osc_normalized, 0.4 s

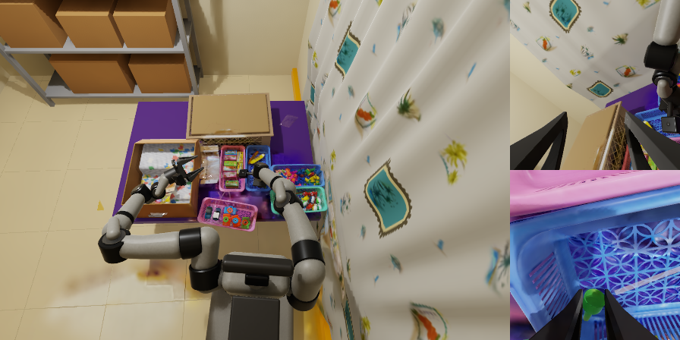R 502 10 24, -1 0 -100, 100 -9 -1, 19. L 414 265 362, 55 -83 8, -54 -42 -73, 52. Camera -118 8 1329, 48 2 -88, 9 -100 2

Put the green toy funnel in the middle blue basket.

[0.003, -0.008, 0.003, 0.006, -0.008, -0.013, 0.28, 0.000, 0.000, 0.000, 0.000, 0.000, 0.000, -0.16]
